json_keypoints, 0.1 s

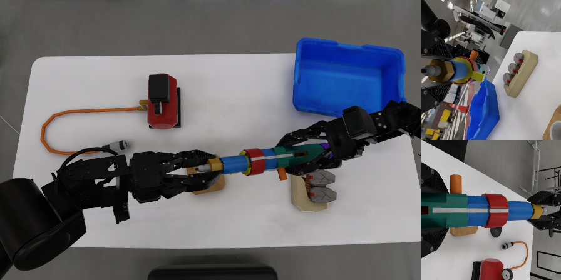R 439 -163 202, -15 78 -61, 98 19 0, 46. L 406 -1 267, 19 -92 -35, 88 32 -36, 32. Camera 302 -1 849, 27 1 -96, 0 -100 -1
{"right": {"points": [457.3, -256.6, 274.5, 406.4, -169.4, 201.7, 471.0, -156.7, 201.6]}, "left": {"points": [383.2, 109.7, 308.3, 428.8, 7.6, 257.5, 383.3, -8.8, 276.2]}}

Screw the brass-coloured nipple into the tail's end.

{"right": {"points": [457.3, -256.4, 274.6, 411.6, -168.3, 201.7, 465.6, -157.6, 201.7]}, "left": {"points": [382.9, 108.7, 308.6, 424.4, 2.6, 265.9, 386.0, -5.9, 268.1]}}
